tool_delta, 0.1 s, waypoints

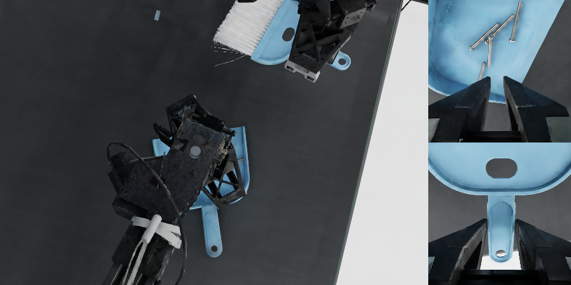R 154 600 228, 8 100 -5, 50 0 87, 24. L -13 630 67, 2 100 4, -47 -3 88, 11. Camera 693, -1 99 14, 100 1 0

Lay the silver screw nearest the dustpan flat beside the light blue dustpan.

R500500500499499500476 L505491533503504503499
